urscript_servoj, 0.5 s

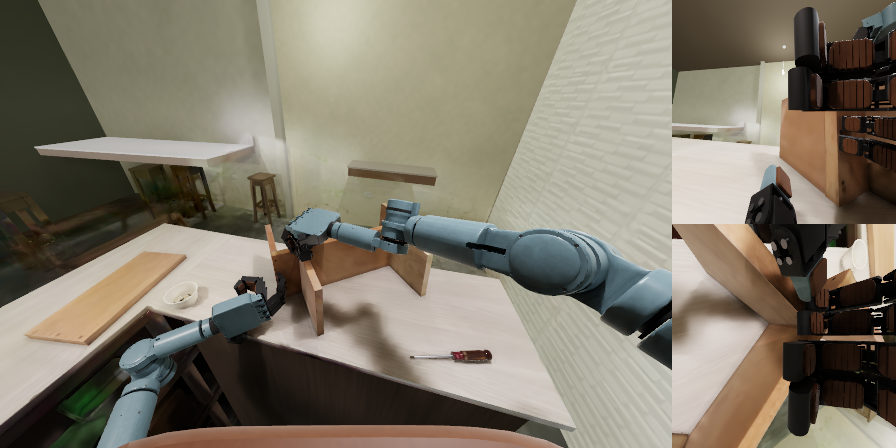R joints 1 111 109 20 -86 -30 53, 536 104 175, 0 2 -100, -85 -53 -1, 0, tips -73 -89 89, -67 -95 101, -41 -92 86, -14 -82 62, 5 -92 53. L joints -92 -88 -110 87 -96 -86 6, 505 230 74, 94 33 -1, 31 -84 44, 83, tips -76 66 113, -92 160 115, -69 175 111, -12 82 59, 8 91 53. Torso joints 380. Base. Camera 50 1 561, 86 0 -50, 0 -100 0
servoj([0.0243, 1.9450, 1.9093, 0.3548, -1.5053, -0.5323, 0.9283]) # right
rq_move(255) # right
set_thumb([-0.073, -0.089, 0.089]) # right
set_index([-0.067, -0.095, 0.101]) # right
set_middle([-0.041, -0.092, 0.086]) # right
set_ring([-0.014, -0.082, 0.062]) # right
set_little([0.005, -0.092, 0.053]) # right
servoj([-1.6132, -1.5338, -1.9135, 1.5223, -1.6803, -1.5007, 0.0985]) # left
rq_move(111) # left
set_thumb([-0.076, 0.066, 0.113]) # left
set_index([-0.092, 0.160, 0.115]) # left
set_middle([-0.069, 0.175, 0.111]) # left
set_ring([-0.012, 0.082, 0.059]) # left
set_little([0.008, 0.091, 0.053]) # left
set_torso([0.380])
set_base([0.000, 0.000, 0.0000])

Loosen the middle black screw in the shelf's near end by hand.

servoj([0.0270, 1.9499, 1.8970, 0.3419, -1.5353, -0.5209, 0.9581]) # right
set_thumb([-0.072, -0.089, 0.090]) # right
set_index([-0.068, -0.096, 0.101]) # right
set_ring([-0.014, -0.081, 0.062]) # right
servoj([-1.6166, -1.5188, -1.9104, 1.5976, -1.6263, -1.4869, 0.0092]) # left
set_thumb([-0.076, 0.067, 0.113]) # left
set_ring([-0.012, 0.082, 0.060]) # left
set_little([0.008, 0.092, 0.053]) # left
set_base([0.000, 0.000, 0.0003])
